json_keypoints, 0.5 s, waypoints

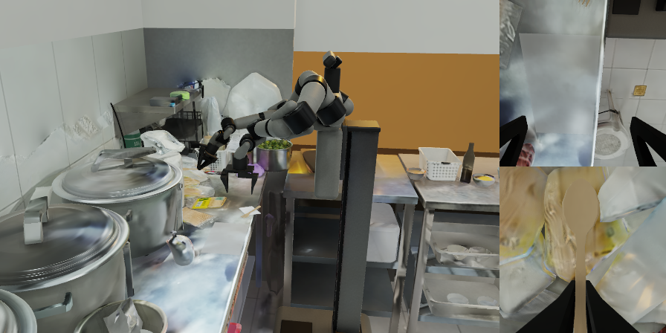R 584 -240 84, 52 20 -83, 51 -85 11, 9. L 307 196 168, 1 2 -100, -100 -4 -1, 89. Camera 19 1730 833, 15 -93 -34, -99 -16 0
{"right": {"points": [521.3, -264.2, 184.0, 576.3, -228.0, 82.7, 590.9, -252.3, 85.9]}, "left": {"points": [305.3, 193.9, 287.9, 252.1, 193.9, 167.2, 361.5, 198.4, 168.6]}}

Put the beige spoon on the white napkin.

{"right": {"points": [384.4, -154.4, 187.1, 418.9, -105.1, 82.5, 438.0, -121.9, 84.0]}, "left": {"points": [305.3, 193.9, 287.9, 252.2, 193.9, 167.2, 361.4, 198.4, 168.6]}}
